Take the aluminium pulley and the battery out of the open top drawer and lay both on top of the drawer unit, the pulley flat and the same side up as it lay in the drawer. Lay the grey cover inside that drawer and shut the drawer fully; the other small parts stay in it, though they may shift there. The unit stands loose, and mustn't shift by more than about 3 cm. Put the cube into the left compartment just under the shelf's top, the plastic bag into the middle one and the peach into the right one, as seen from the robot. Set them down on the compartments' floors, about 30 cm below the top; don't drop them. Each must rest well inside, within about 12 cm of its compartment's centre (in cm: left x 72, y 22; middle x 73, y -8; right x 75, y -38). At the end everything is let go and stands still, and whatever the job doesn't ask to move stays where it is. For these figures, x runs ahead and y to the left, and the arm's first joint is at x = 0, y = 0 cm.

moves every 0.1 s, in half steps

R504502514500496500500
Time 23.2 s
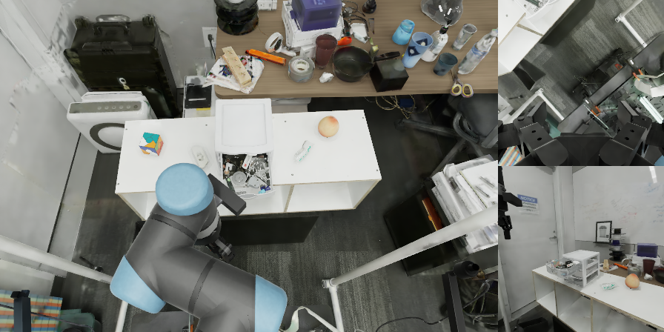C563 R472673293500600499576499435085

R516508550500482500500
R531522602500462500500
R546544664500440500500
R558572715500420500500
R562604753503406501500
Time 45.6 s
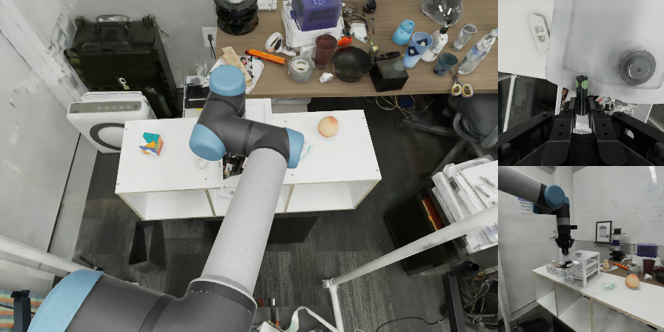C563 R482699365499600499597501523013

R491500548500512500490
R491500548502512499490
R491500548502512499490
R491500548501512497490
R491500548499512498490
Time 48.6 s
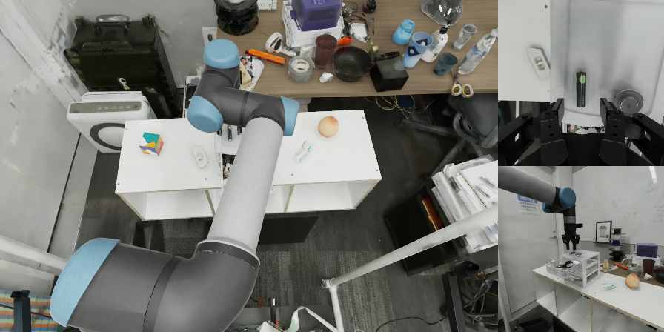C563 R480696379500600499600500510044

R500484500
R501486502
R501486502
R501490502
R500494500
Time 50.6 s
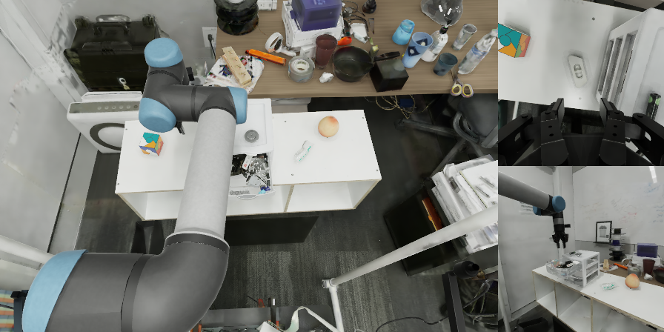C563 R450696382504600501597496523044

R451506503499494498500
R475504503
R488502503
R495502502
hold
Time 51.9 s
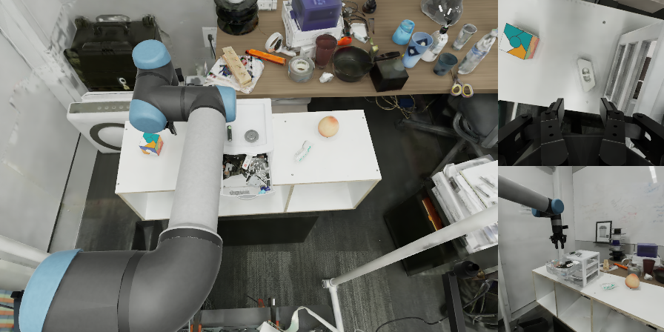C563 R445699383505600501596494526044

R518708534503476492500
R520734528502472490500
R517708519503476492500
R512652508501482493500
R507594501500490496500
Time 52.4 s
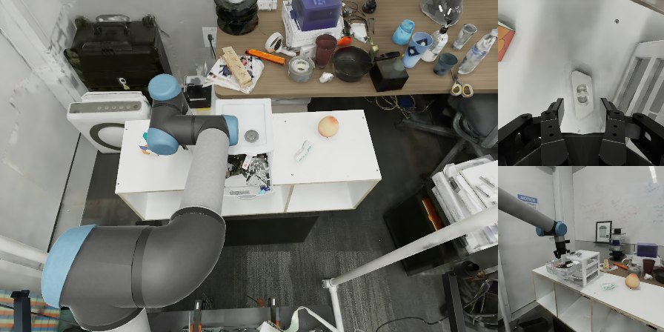C563 R448728387509600504592490537044

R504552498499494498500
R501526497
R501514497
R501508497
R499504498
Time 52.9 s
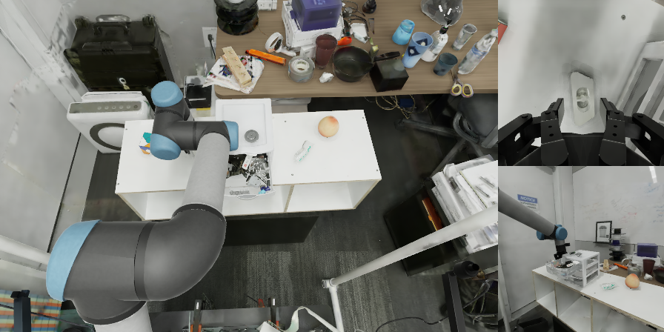C563 R448733387510599504592490539044

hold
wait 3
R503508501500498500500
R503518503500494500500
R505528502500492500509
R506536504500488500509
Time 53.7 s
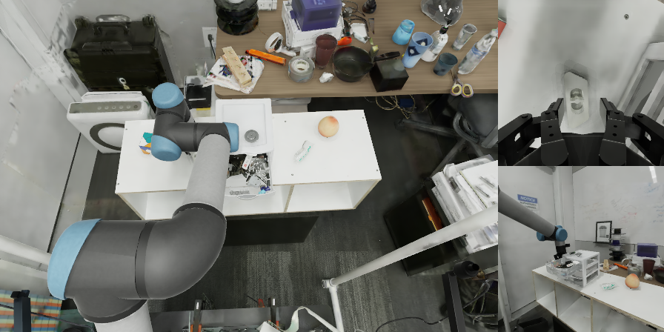C563 R448735387510599504591490541044

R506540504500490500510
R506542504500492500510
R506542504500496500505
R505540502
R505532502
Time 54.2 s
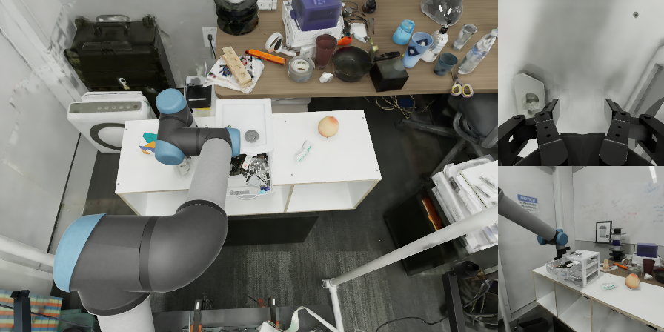C563 R449741387509599504589490544054

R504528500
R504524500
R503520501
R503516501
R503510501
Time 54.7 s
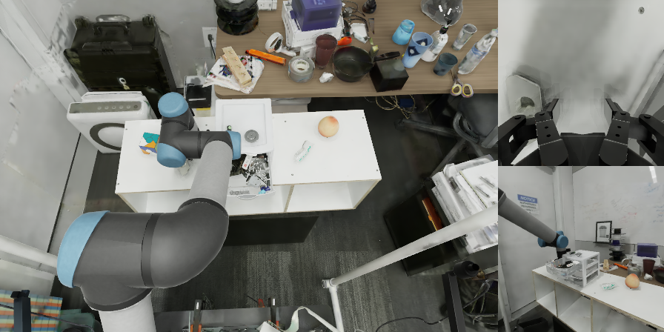C563 R449744387509599504589490544054

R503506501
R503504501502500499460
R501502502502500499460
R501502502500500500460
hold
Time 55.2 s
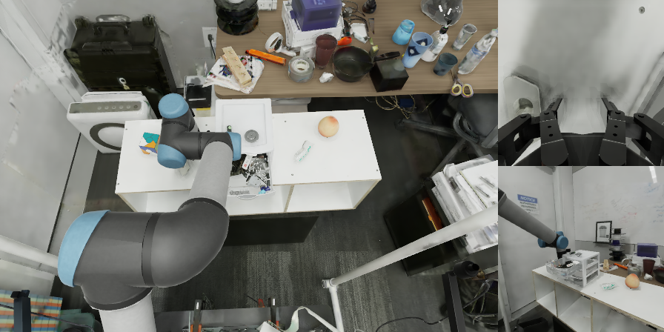C563 R450745388509599504589490544037

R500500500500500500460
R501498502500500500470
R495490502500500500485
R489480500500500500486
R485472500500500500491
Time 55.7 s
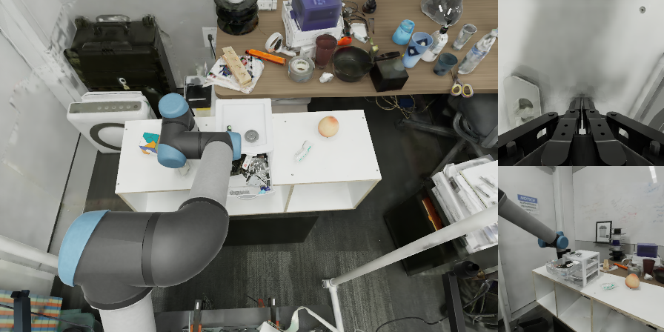C563 R449745388509599504589490544002

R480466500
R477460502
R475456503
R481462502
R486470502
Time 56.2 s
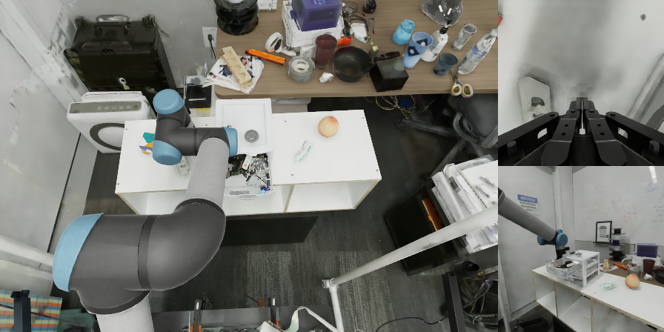C563 R447741387509599504589490544001

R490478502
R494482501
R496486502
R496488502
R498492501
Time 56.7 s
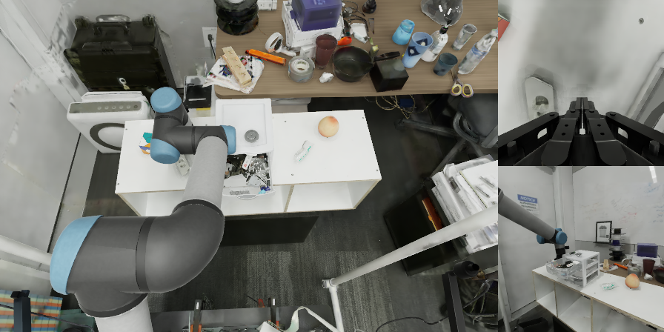C563 R446739388509599504589490544001

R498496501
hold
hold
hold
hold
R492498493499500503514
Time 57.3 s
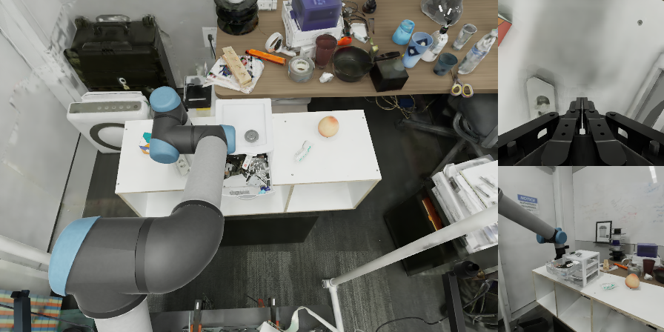C563 R446738388509599504589490544001

R485494487497500503509
R485494487497500503509
R481492482498500505520
R478492479496500506514
R478492479496500506509
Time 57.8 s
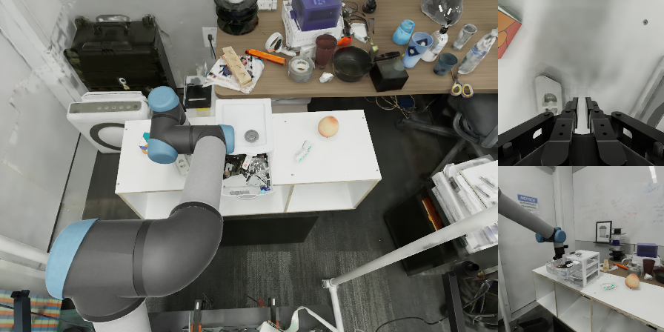C563 R443737386507600504589492544013

R478492479496500506522
R478492479496500506516
R480492480498500505511
R480492480498500505511
R483494481497502503516
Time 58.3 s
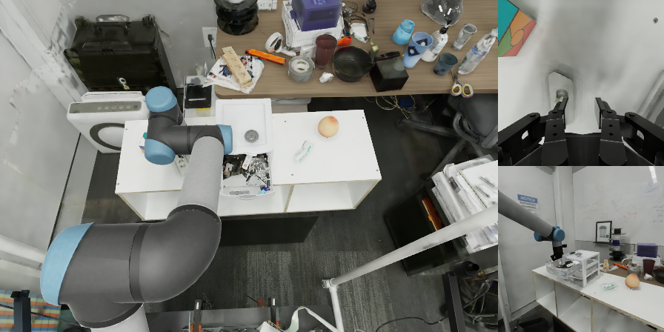C563 R440735384505600503590495544032

R484494483497502503511
R486496484497502503511
R487496486497500503511
R487496486497500503505
R488498488
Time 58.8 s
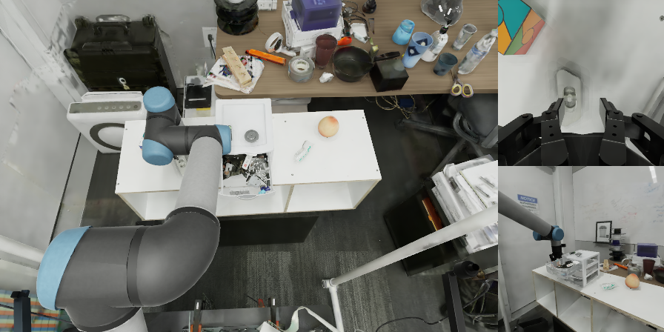C563 R438734382503600502590497544043

R491498489
R491498489499500503511
R491498491499500503511
R491500491499500503511
R491500491499500503511
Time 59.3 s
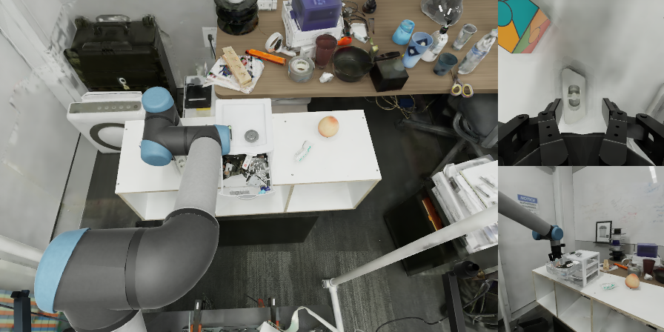C563 R437734381502600501590498544051

R493500490498500501505
R493500490
R494498492496500502500
R494498492
R494498492
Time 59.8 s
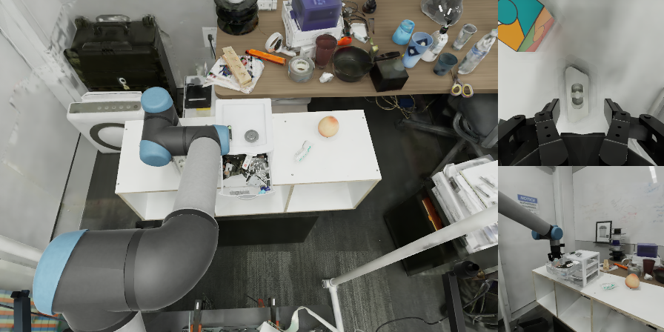C563 R436733380501600500590499544054

R492498493
R492498493
R493498494
R496498495
R496500495
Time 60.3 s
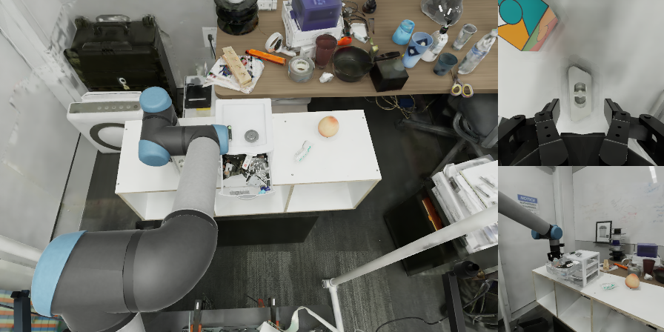C563 R435733379501600500590499544054

R498500495
R498502496
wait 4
R500510500
R500520500
R500530500
R503538501501500502500
